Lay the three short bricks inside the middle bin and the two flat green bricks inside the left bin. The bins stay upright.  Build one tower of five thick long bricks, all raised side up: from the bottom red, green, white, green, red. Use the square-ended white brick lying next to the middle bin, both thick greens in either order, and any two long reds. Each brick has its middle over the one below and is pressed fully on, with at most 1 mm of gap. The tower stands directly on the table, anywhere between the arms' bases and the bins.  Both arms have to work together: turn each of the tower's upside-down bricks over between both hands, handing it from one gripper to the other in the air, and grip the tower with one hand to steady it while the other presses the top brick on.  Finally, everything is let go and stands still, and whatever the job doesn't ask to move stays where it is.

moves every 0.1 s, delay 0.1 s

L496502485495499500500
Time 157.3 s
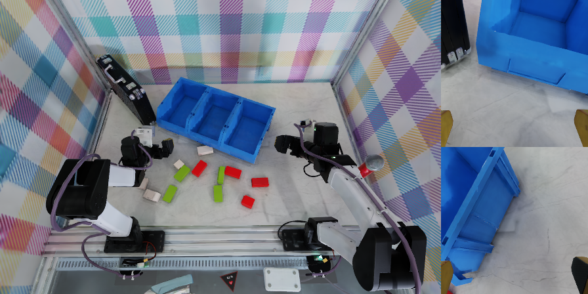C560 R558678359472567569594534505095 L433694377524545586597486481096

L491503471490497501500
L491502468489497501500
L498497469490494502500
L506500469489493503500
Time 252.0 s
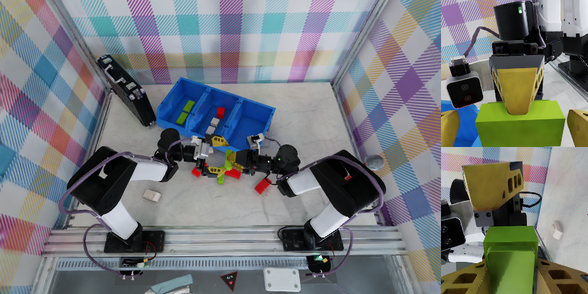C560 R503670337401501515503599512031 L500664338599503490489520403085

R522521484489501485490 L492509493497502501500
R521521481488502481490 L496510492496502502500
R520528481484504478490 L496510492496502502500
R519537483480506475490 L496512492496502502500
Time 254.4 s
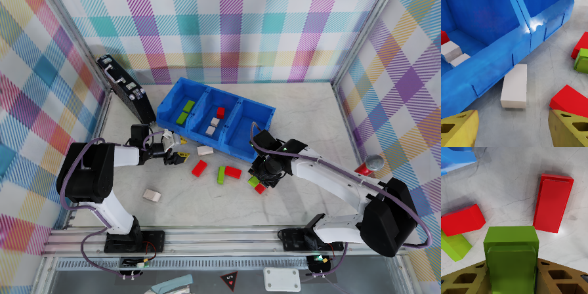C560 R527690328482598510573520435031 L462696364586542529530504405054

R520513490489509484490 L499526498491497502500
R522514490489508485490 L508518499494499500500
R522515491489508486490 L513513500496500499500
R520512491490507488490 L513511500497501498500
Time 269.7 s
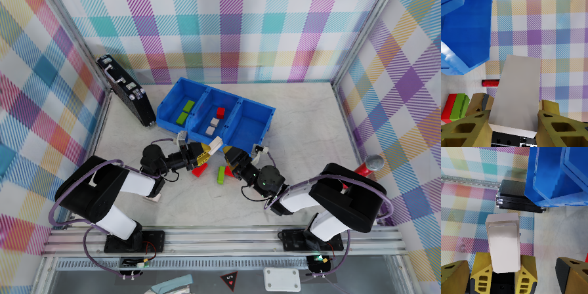C560 R497669345429501571511599510070 L487668347595500532501400498033

L500502500
L500502501
L500502500
L500502500
L500502500
L500502500
L500502500
L500502500
L500502500
L501502500
L501502500
R494499505502499499500 L500502500
R488496510504498499500
R482499515503498498500
R478507516501498496500
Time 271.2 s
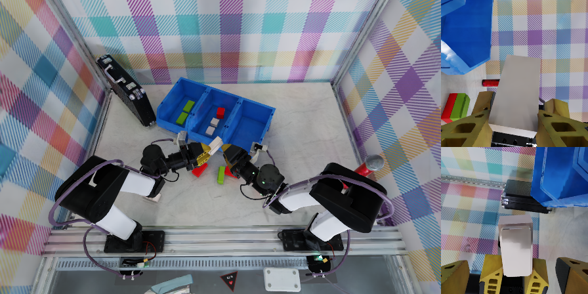C560 R495666347429498570508599512070 L487668347595500532501400498033

R481510516501499495500
R484509516501500496500
R490510511500500495500
R495513508500500495500
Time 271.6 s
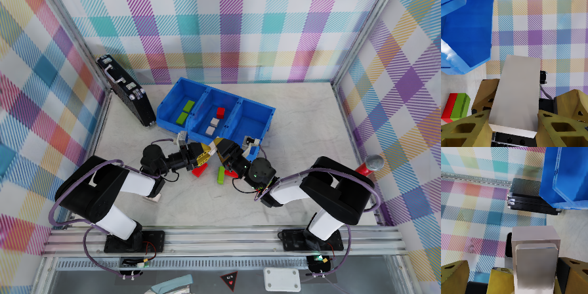C560 R489663351428494569506599514070 L487668347595500532501400499033

R498515505499500494493
R498515504499500495493
R498514504500500495495
R498512504500500495500
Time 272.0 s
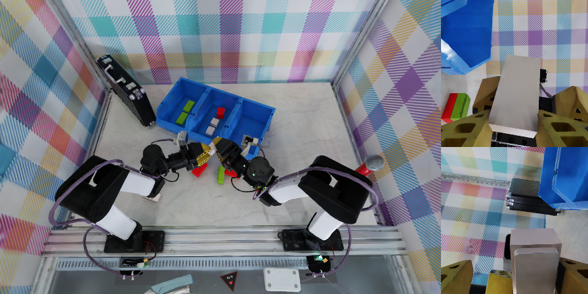C560 R489665352428496569507599514064 L487668347595501532501400499033

R499510503500500496500
R500505502
R500504501500500498492
R500504501500500499492
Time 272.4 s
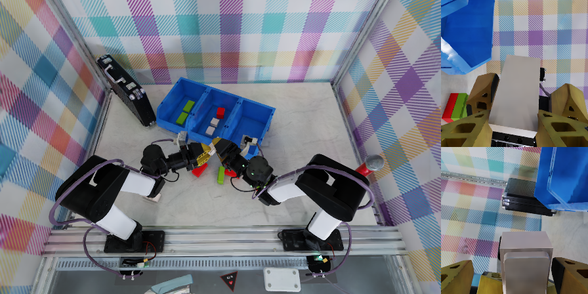C560 R489666352428497569510598514060 L487669347595501532501400499033

R500503501499500499495
hold
hold
hold
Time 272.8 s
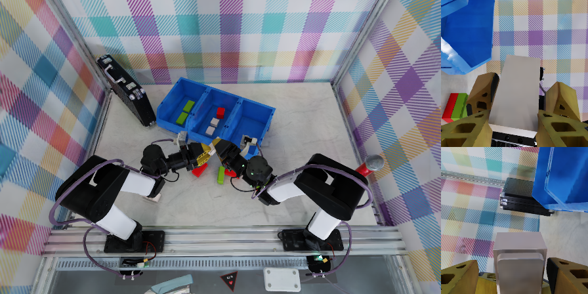C560 R488667353428498569511598514055 L487669347595501532501400499033

R500500500500500500489
R500500500500500500489
R500499500500500500460
R500499500500500500460
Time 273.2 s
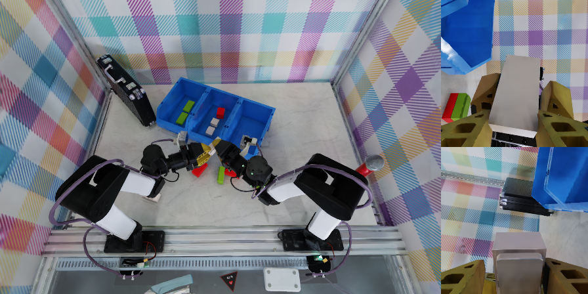C560 R489668353428500569512598513031 L487668347595500532501400498033

R499496499501500501470
R499497499501500501470
R499497500501500501470 L500501500500500500521
R499497500 L499500500500500500521
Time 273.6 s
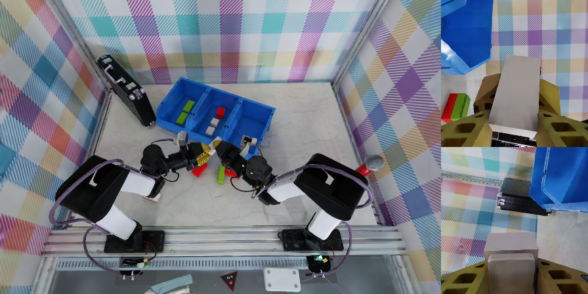C560 R489668353428500569512598513031 L487668347595500532501400498034

R499497500 L500501497500501501519
R499498500 L500502495500503501500
R508500493499500500490 L490509489499505504500
R517501487 L479516482499508507500
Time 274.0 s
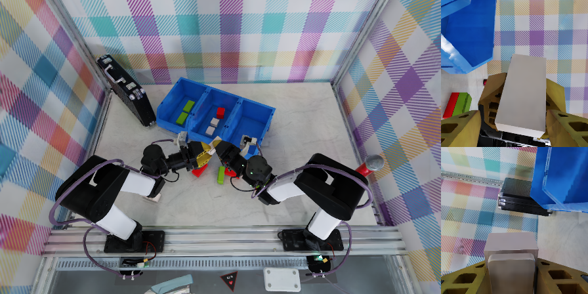C560 R488668353428499569512598513031 L487670347595502531502400501052

R516501486 L478516481503514511500
R513498489 L483513481507519514500
R506496495 L491509480510523515506
R505499496 L494504481512524515506
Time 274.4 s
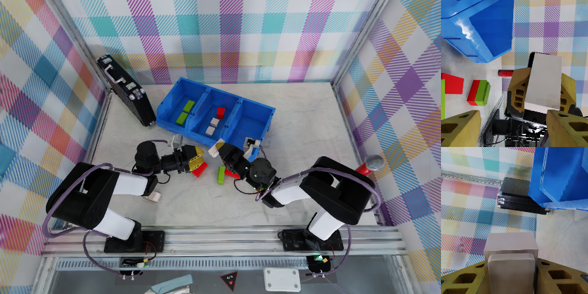C560 R491668350428500569512598513031 L480674345597514522515401498055

R505500496 L494503479513524515506
R505500496 L493504477512524515500
R505510496496501497490 L493508477510524516500
R504520498493501494490 L493511478509523517500
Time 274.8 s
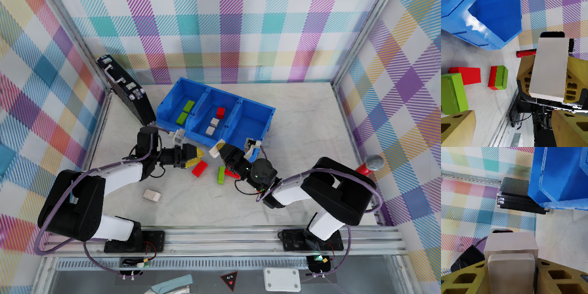C560 R492668350428500569513598513031 L479674344596528506529407480060

R510523494488501489490 L493510476507525516505
R518527488483502485490 L493511473505526516505
R524526485479503482490 L492508472505526515505
R526530486476503480490 L492505471506526515500
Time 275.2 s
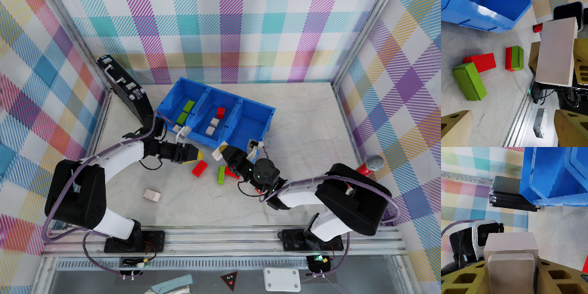C560 R496667347428509569518598506031 L478675343589544491538415462066

R527542487472504476490 L494504475507526515505
R527547487470504474490 L495505479507526516500
R527541487471505474490 L496507487508523517500
R529536486472505475490 L496508492509521518500
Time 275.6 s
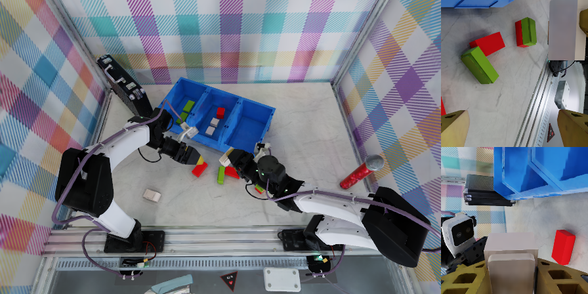C560 R502672342434535566535593486031 L478677340577559478540427444070

R531533484471505475490 L496509496510519519505
R534532483471505475490 L497509500510518519505
R535529481471505476490 L495509499509518519505
R535527478471504476490 L494509496508519519500
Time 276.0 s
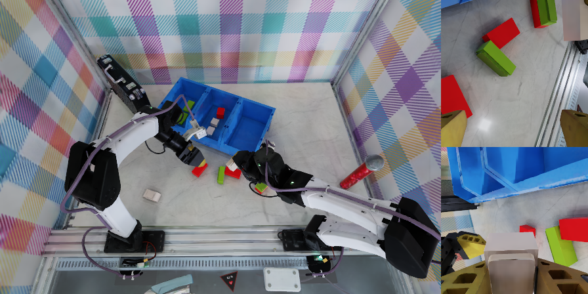C560 R509677340446561558551579465031 L479679342561575476540444427075

R535525476471504477490 L492508493507519519505
R534524476470504477490 L491507491506520519500
R533526477470504476490 L491506491506520520500
R533527477469504476490 L491506492506520520500
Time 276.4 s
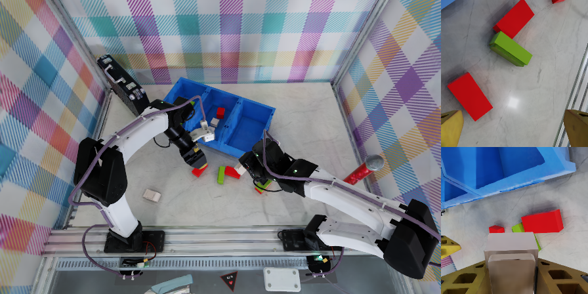C560 R516679337460580545562560449031 L479681343542587476534460415080

R533524478471503477490 L491506492506520520505
R533520478472503477490 L490506492506519521505
R531518480474503478490 L490506492506519520505
R530516480475503479490 L491505492506519520500
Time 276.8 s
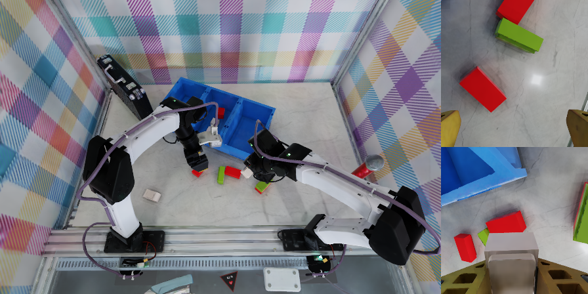C560 R522682335475593528567538436031 L479682342522596481523476406085

R530516481476502479490 L492506491506519519505
R530516480475502479490 L493506490505518519500
R530519480477502481490 L492507489504518519500
R530520480479502483490 L492506490503516517500
